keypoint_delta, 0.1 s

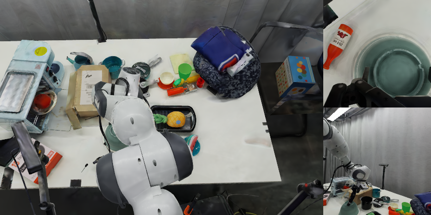R -208 1032 407, -28 89 -37, -79 1 61, 88. Camera 1136, 0 89 45, 100 0 0

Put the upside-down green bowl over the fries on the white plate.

R500498501496501502504501497
